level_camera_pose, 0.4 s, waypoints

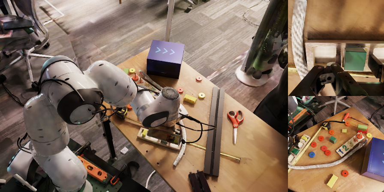R 98 1109 639, 0 100 -1, -94 0 34, 46. Camera 1135, 0 78 63, 100 0 0
R524777410500600499406500534046

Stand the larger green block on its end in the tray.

R522765414500600499406500535045
